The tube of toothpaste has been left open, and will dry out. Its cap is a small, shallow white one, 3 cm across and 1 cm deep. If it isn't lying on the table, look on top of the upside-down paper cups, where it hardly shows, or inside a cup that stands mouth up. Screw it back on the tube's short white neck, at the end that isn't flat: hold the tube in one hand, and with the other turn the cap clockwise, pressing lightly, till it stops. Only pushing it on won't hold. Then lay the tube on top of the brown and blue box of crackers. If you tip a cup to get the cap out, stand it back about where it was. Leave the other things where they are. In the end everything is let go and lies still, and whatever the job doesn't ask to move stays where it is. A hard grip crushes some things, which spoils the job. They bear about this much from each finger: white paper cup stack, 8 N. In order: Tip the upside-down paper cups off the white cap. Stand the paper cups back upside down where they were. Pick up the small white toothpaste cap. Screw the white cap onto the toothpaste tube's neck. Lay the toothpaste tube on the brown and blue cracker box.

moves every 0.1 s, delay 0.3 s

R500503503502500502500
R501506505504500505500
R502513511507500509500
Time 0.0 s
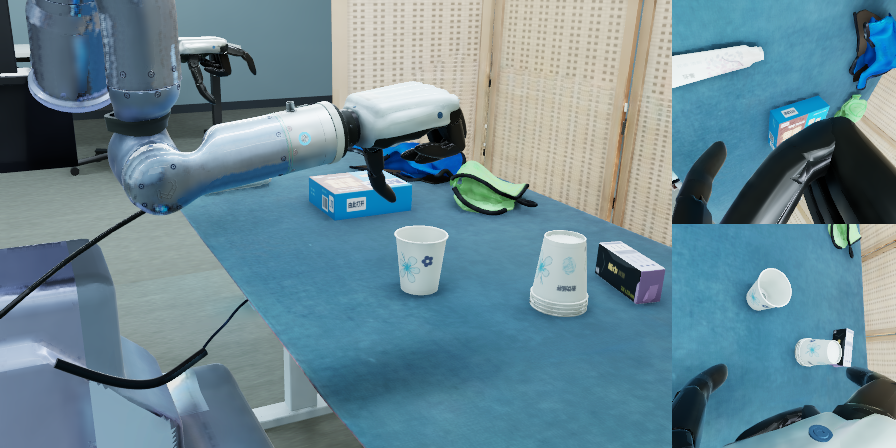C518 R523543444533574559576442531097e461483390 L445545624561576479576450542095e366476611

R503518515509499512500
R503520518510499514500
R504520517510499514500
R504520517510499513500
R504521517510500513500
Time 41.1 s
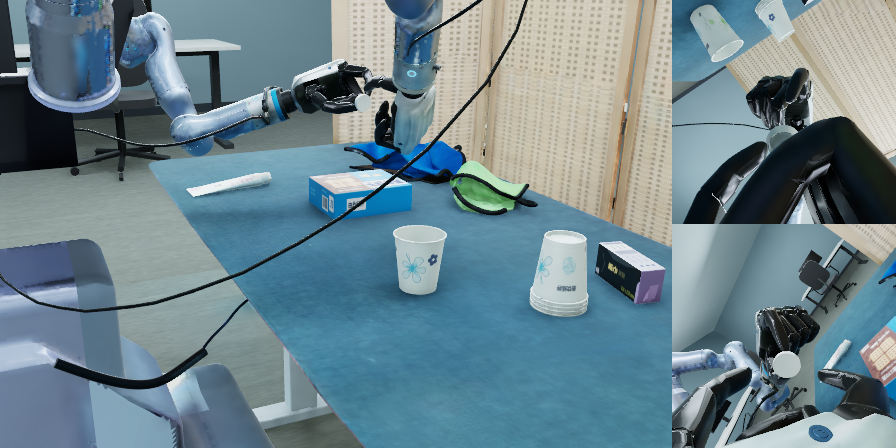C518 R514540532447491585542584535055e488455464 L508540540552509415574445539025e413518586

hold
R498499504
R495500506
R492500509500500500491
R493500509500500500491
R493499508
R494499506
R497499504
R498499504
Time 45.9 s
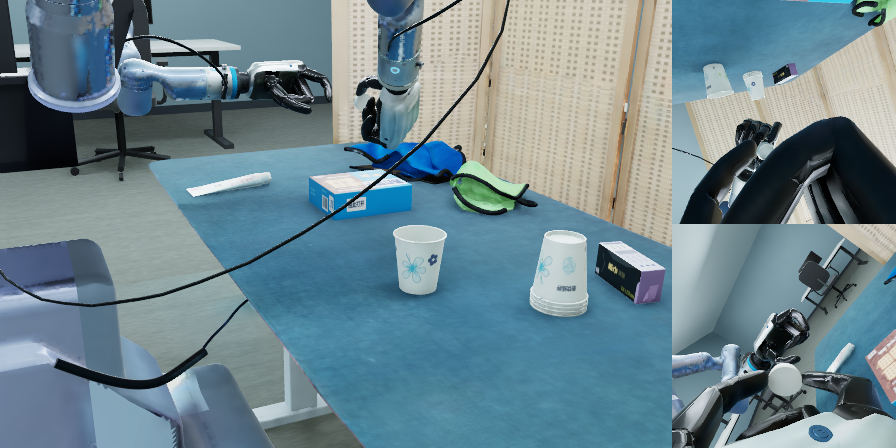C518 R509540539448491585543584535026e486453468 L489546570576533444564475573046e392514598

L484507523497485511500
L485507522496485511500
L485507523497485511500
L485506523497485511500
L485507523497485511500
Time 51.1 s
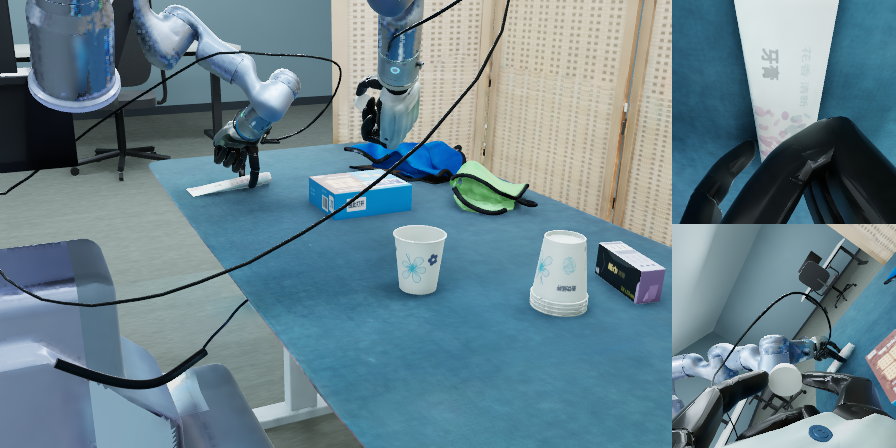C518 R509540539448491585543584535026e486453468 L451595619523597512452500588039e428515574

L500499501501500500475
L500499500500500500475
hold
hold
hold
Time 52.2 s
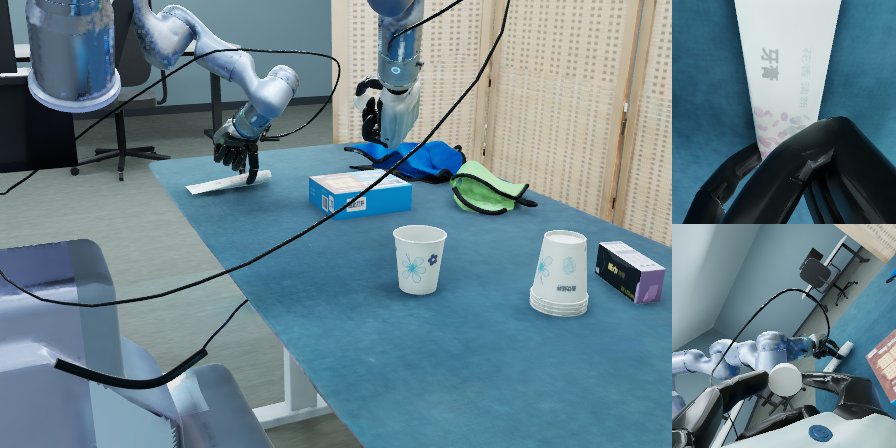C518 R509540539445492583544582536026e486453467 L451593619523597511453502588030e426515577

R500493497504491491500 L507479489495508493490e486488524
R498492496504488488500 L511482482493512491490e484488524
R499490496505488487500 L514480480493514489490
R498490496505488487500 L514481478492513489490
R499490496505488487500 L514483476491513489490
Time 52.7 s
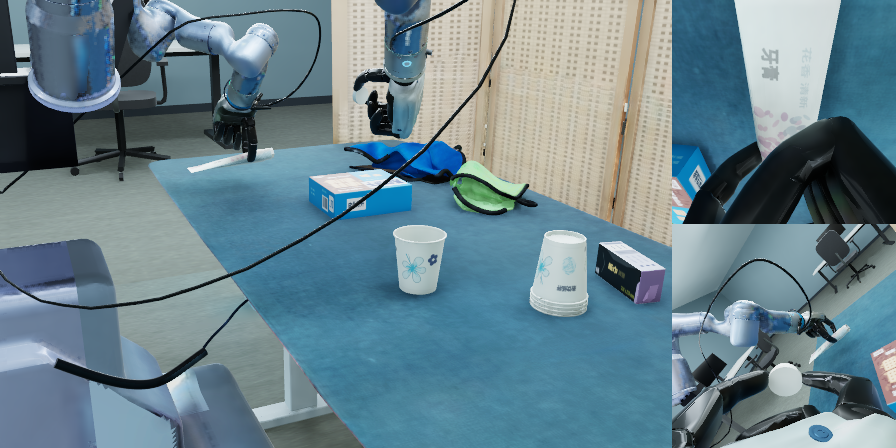C518 R508536537431499573550572549026e487452464 L454580614534594499465513593030e417512590

R499490496505487486500 L515482476492513489490
R498490496505487486500 L515482476492513489490
R498490496505487487500 L516482475491513489490e485488515
R498489496505487487500 L516483476491512488490e484487515
R498490495505487487500 L516482477492513488490
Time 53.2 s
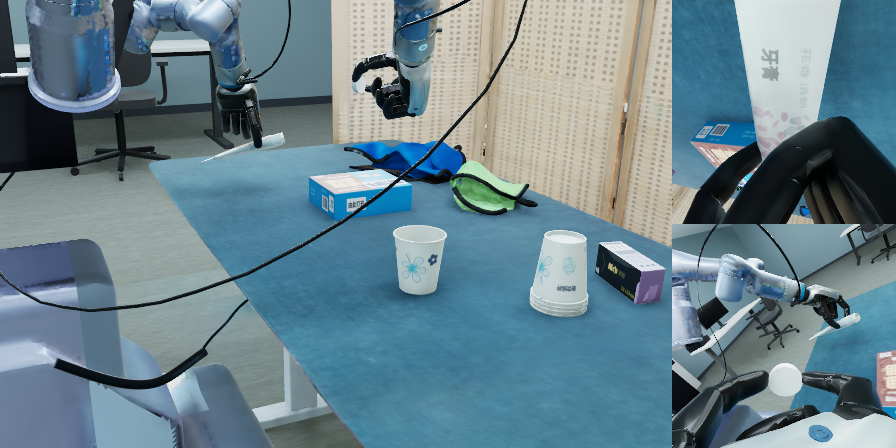C518 R507532535418513555552554566026e488452460 L460572602548585477492530595030e408509598

R498490496505488487500 L514483476492513489490
R498490496505488487500 L515483475492513489490
R498490496505487486500 L516484475492513489490
R498490495505487486500 L516484476491513489490
R498490496505487487500 L515485477491512488490
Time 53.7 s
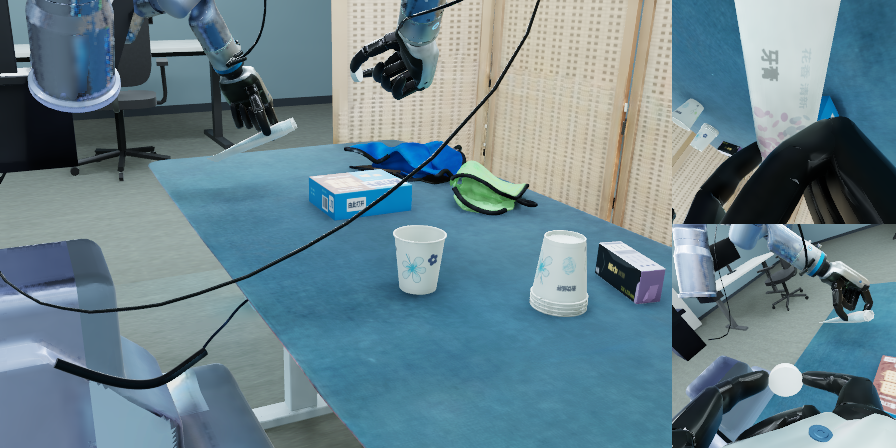C518 R506528533412528539547537580026e489451457 L467564591554572456517542589030e400505603

R498490497505487487500 L514486479491512488490
R497492498505487486500 L513487479491513489490
R497493499504487486500 L514486479492512488490
R498494500504487487500 L515487480492512488490
R497495501505487487500 L514488479491512489490e483492502
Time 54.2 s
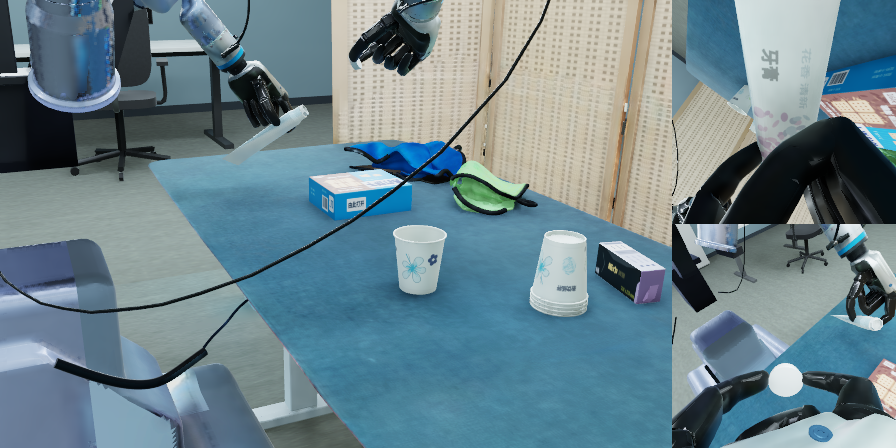C518 R505522531415550520532517593026e489450455 L474557578552552432547549573030e387503606

R496497501505486487500 L514488480491512489490e487491502
R497498500505487487500 L513489479492513489490
R497498501505487487500 L514489479491512489490
R496498501504487487500 L514489479491512489490
R496497502504486486500 L514489479491512489490
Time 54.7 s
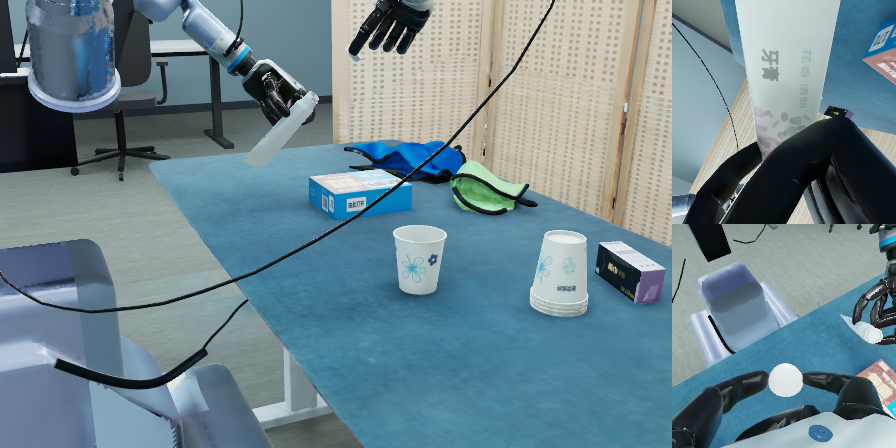C518 R505520530428569506512504599026e489451456 L481552567542532415571547553030e378500607

R496497502504486486500 L515489479492512489490
R496497502505487487500 L515488479492512489490
R496498501505487487500 L514488478491513489490
R496497501504486487500 L514488478492513489490
R496497502504486487500 L514489479493513489490
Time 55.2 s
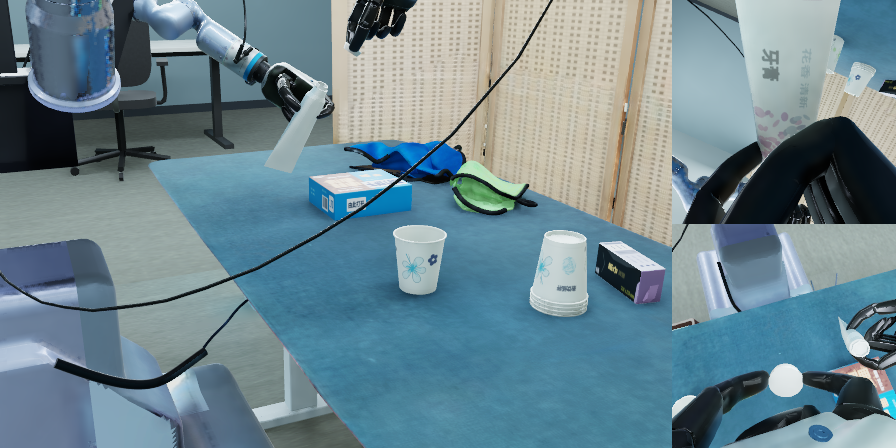C518 R504518531445584498490496599026e489451457 L486547557528514405586540531030e379498608

R496497503505486487500 L514488478492513489490
R496498502505487487500 L514489477492513489490
R496497502504487487500 L514489476492513489490
R497497501504488488500 L512490478492512490490
R498497501503492492500 L508492484494509492490
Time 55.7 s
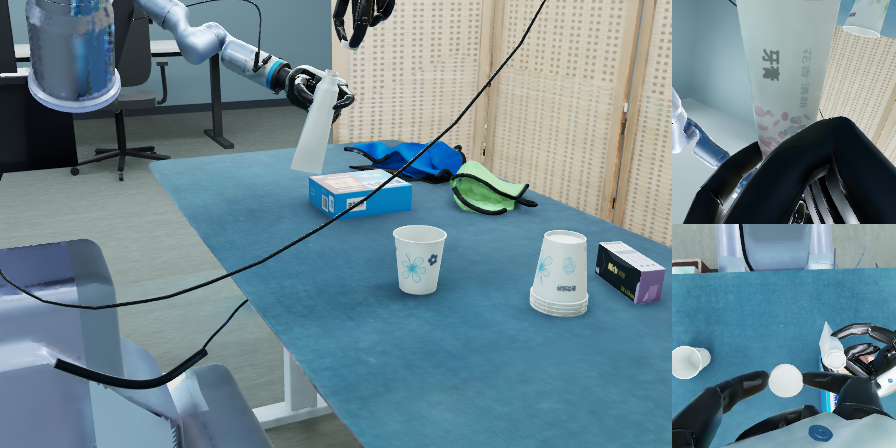C518 R503517531471596495463494593026e488450459 L494542545505495400597524504030e398492610

R498498500502494494500 L507494487496507494490
R498498501502494493500 L507494488496506495490
R498498501502494494500 L506494488496506495490e515513487
R499498501502495495500 L504495490496505496490
R499499501501496496500 L505494492496504496490
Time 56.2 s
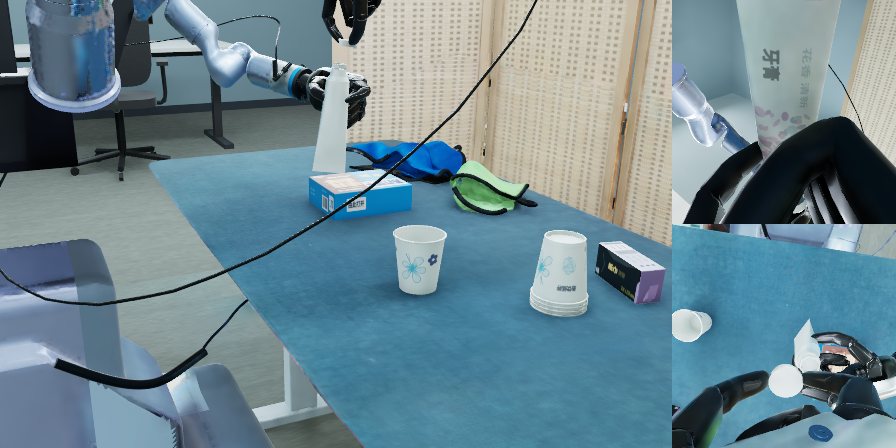C518 R502516531489599497448497585026e487449460 L498538537488485402598511486030e412496604

R498499501501498498500 L504494494497503497490
R499499501501498498500 L503495494498503497490
R500499501501497497500 L503496494497503497490
R499499501501496496500 L503495492497503497490
R498500501501497497500 L501497494498502499490
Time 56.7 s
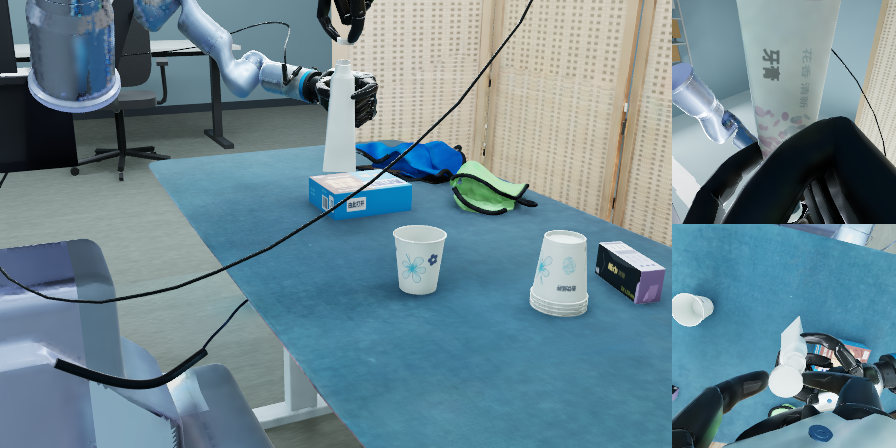C518 R502515532496600499442499581026e486447460 L500537534480482404598504479030e418500599

L500497497
L500498499
L500498499
L500498498
L500498499
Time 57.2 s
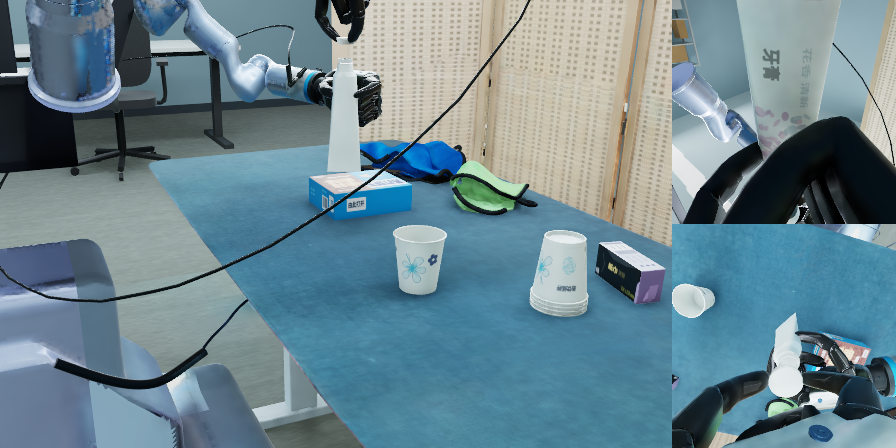C518 R502515532500600500439500579026e486447460 L501536532477481405597501476030e421502596

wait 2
R500502500
R500505500
R500510500
R500514500
R500510500
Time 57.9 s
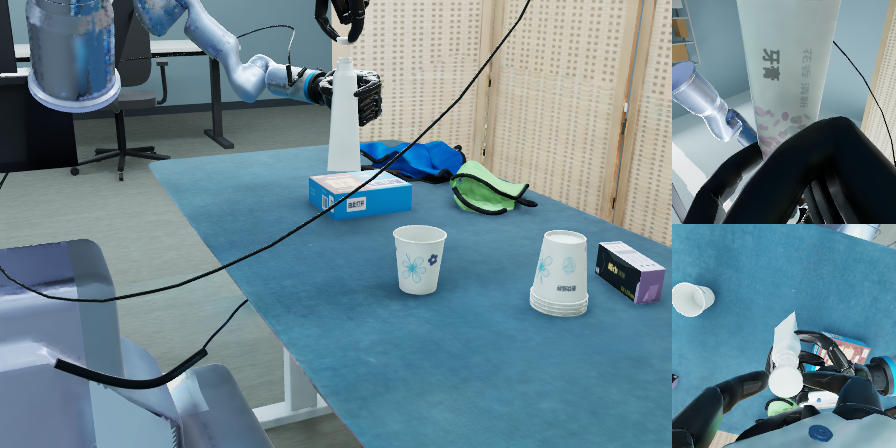C518 R502515532501600500439500579026e486447460 L501536532476480405597501476030e421502596

R499508500
R500508501
R499509500
R501509499
R501506499
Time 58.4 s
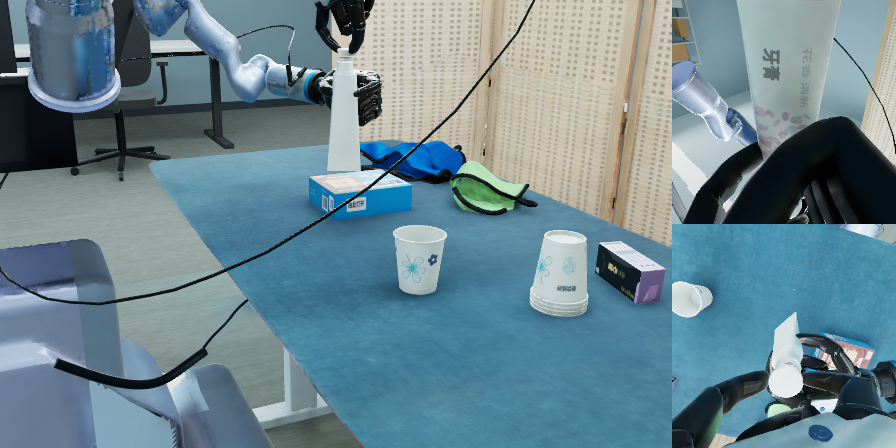C518 R502520532501600500438500579026e487449460 L501536532476480405597501475030e421502596

R501505499
R501505499
R501505499499504501500
R501504499499507501500
R501503499499512500500 L500498499
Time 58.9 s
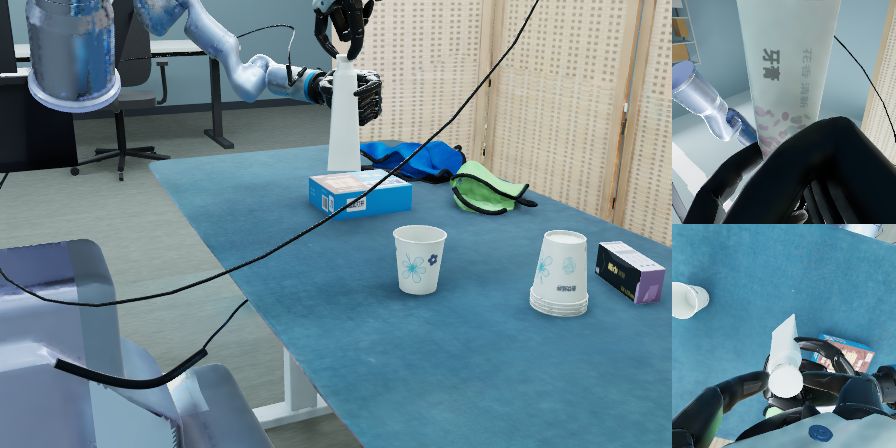C518 R501522532500600501438500579026e487449460 L501536532476480405597501475030e421502596

R501502499499517499500 L500498499
R501502498499520500500 L500498499
R501502498499520500500 L500497499
R501502498499520500500 L500498499
R502502498499520500500 L500498499
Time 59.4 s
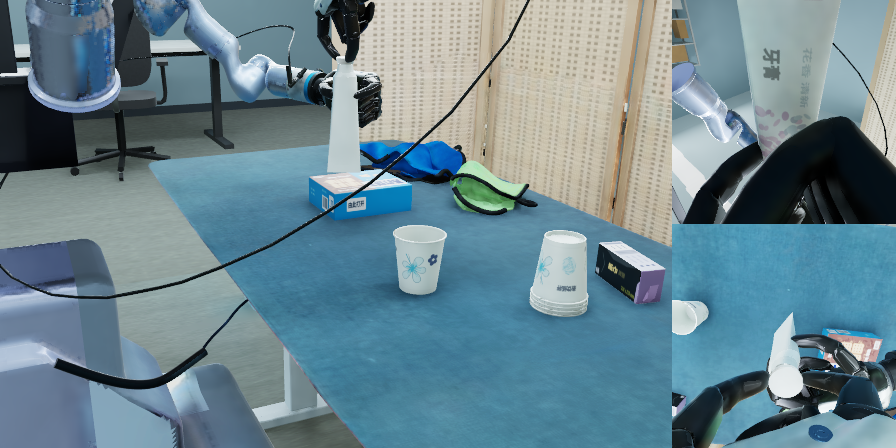C518 R501523532500600501451499587026e485442456 L501537532477481405597502476030e421502596

R502502498499520501500 L500498499
R501502498499520501500
R501503498499521501500
R501503497499521502500
R500503497499522504500
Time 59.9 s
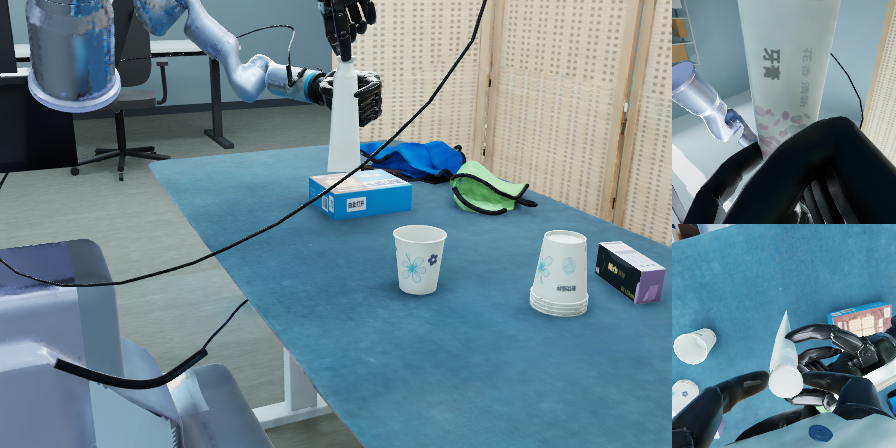C518 R501522533501600501486499599026e478432448 L501536532477480405597502476030e421502596

R500503497500523504500
R501503497500524503500 L499500499500498499490
R501503497500525502500 L499500500500495499490
R501502498499524501500 L499500500499490500490
R502502498499522501500 L500500501500486501490
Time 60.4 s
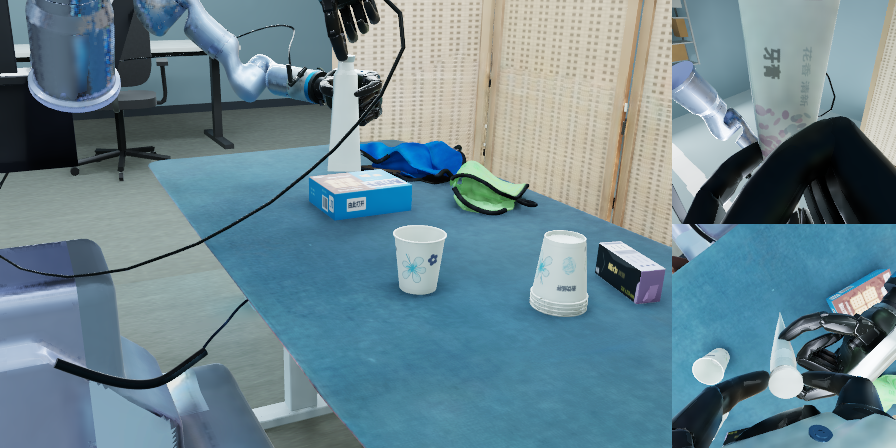C518 R501522533501600501518499598026e473427450 L502536532477480405597501476030e420502596

R501503499499521500500 L499500501499484502490
R501503498499520500500 L499500501499483501490
R501503497500520500500e464500532 L499501499499483501490
R501502498500520500500 L500501500498484502490
R501502499500521501500 L500501500498484502490
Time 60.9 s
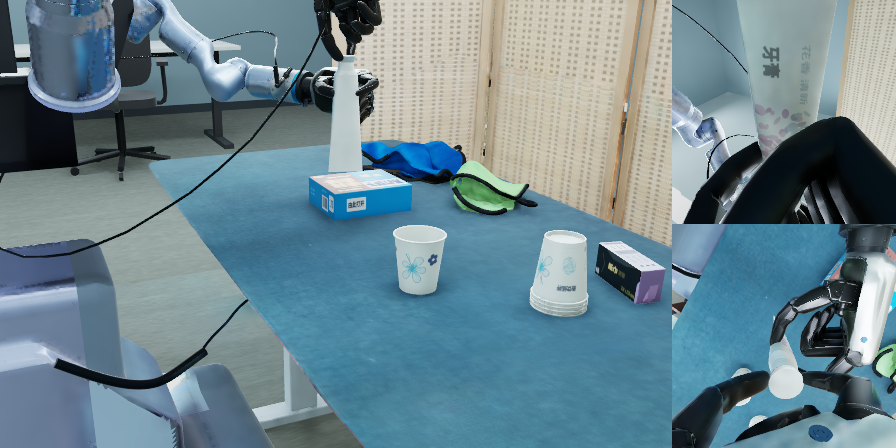C518 R501522533500600500553500585026e456422470 L502536532496481402600500496030e407507599

R501501498500521501500 L500501500498483501490
R500502498500521501500 L500501500498483501490
R500502498500520500500 L500501500498484502490
R500502499501521500500e473516517 L499502501497486500490
R501502498502514501500e497506506 L500502500498490501490
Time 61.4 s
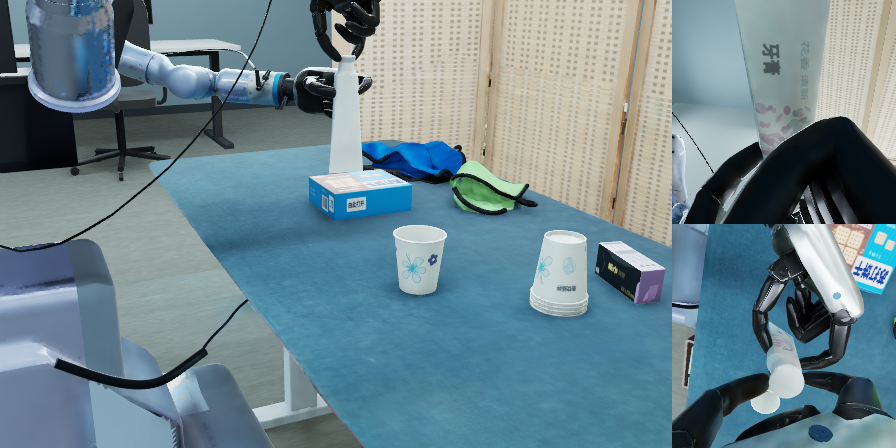C518 R501523533500600499578500562026e436424484 L502536531524481405597499524030e387524586

R501503497503515502500 L500503498498489503490
R500502497500517501500 L499502497498486503490
R499503498501521501500 L498503497498483503490
R499505496501522501500e519513512 L498504495498484502490e522498511
R500504496501522501500e521515513 L499503496500485501490e537497514
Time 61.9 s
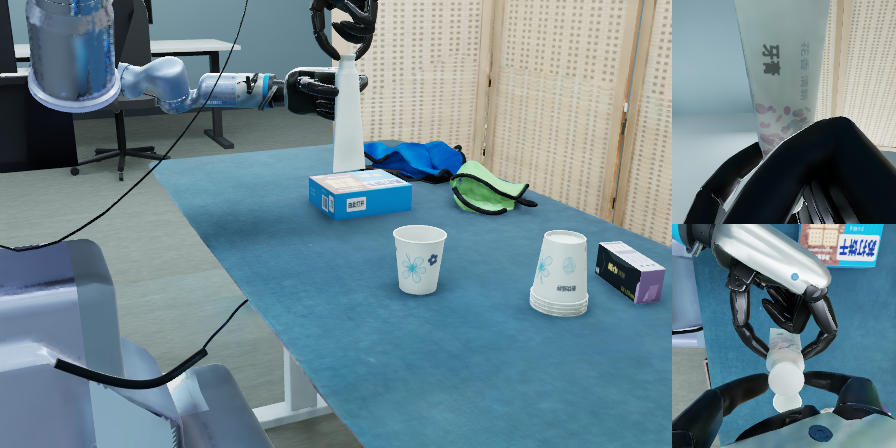C518 R502522533501600499592499540026e427430491 L502535532544480412589498545030e380531571

R500504494500522501500 L498504496502486501490
R500504494499522501500 L498504495503486501490
R501504494499521500500 L499503494502486500490e592477495
R501503493500521500500 L500502493503486500490
R501502493499516500500 L500500494506490500490
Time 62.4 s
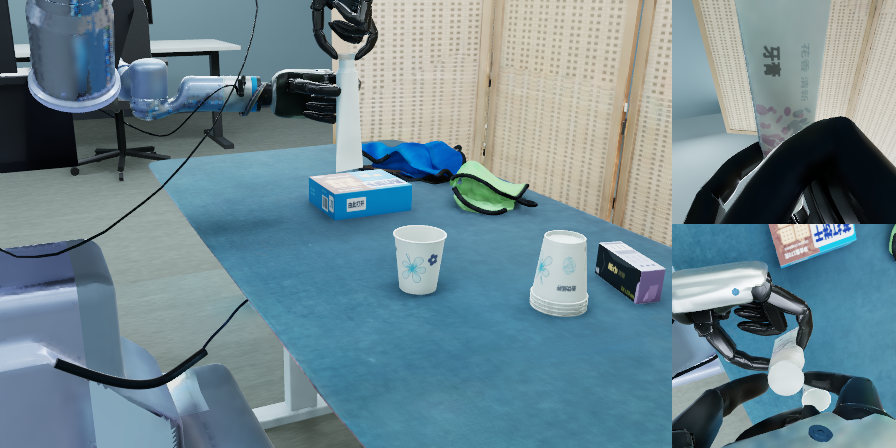C518 R501522534500600500600500506026e433437498 L502535533569478431571503570030e396529574

R500502494499512500500 L501499493507494500490
R499502495499507500500 L501500493505499500477
R500502496 L501501494503502500477
R500503498 L501502496501502500478
R500503499 L502502496
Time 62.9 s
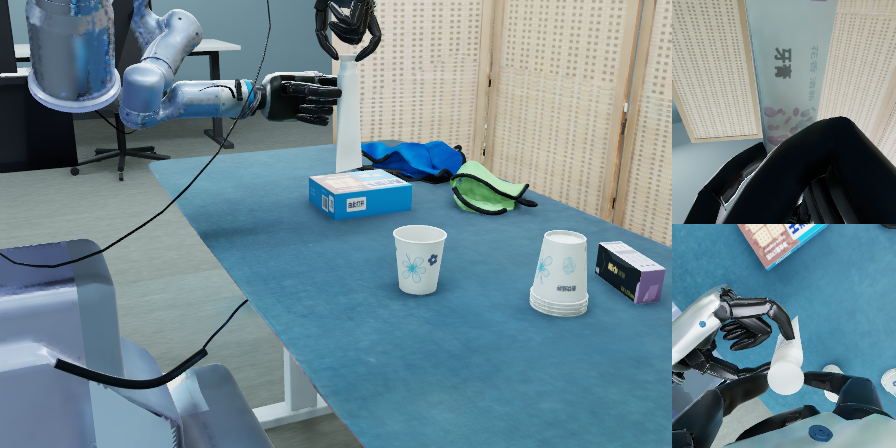C518 R502522533500600500598500480026e437449504 L502536533582479446555502583027e431517565

R500502499 L501501496
R499502499 L501501496
R499502500 L501501497
R499502501 L501501498
R499501501
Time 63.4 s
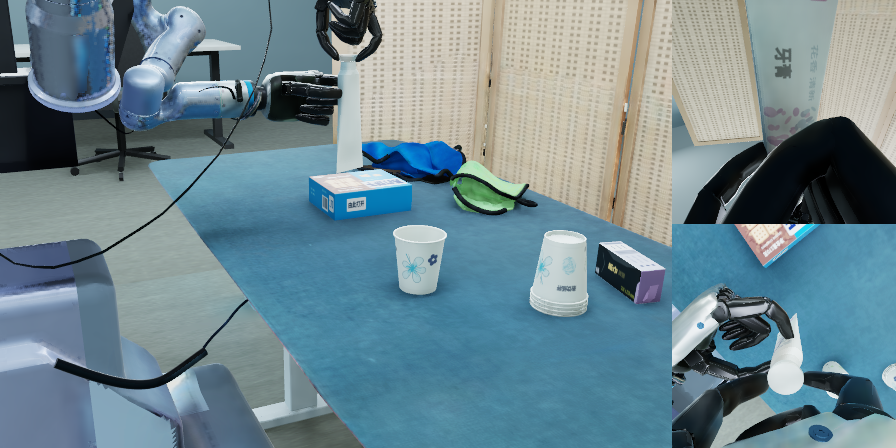C518 R502523533500600500598500478026e437450504 L502536532581479446556501583027e432515563

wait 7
R499499501
R499497501
R499495501
R499496501
R500496501
R500497501 L499502499
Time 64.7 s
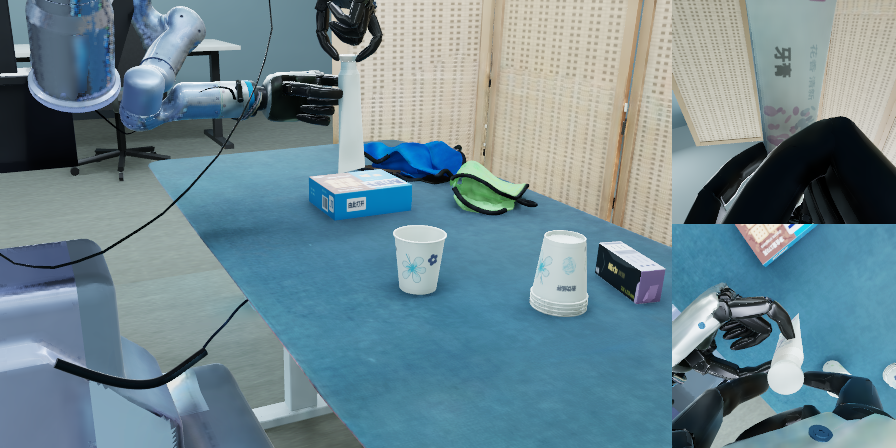C518 R502522532500600499598500478026e437450504 L502536532581479445556500583027e432515563

R500497501 L499503499
R500498501 L500503499
R500498501 L500503499
R500498501 L500503499
R500498500 L499504499
R500498500 L499504499
R500498501 L500504499
R500498501 L500504499
L500504499
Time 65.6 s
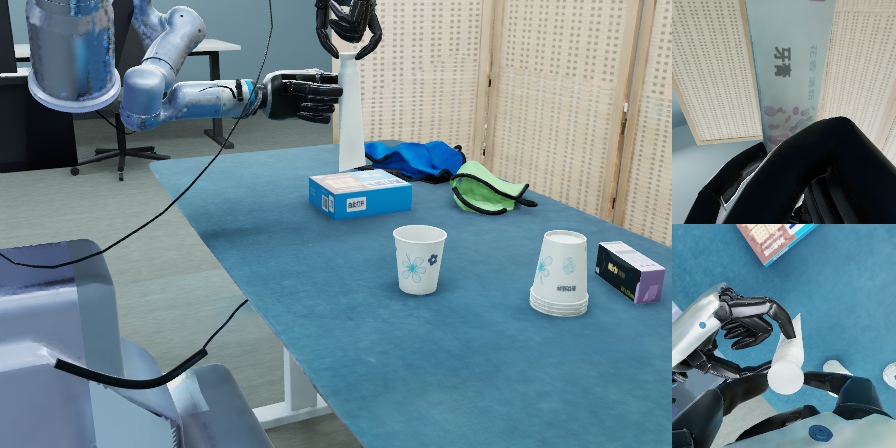C518 R502522532500600500598500478026e437449504 L502535532581479445556500583027e432515563

L499504499
L499504499
L500504499
R500499500500499500524 L500504499
R500499500500499500524 L500504499
R501498501500500499513 L499503499
R503497498 L499501502
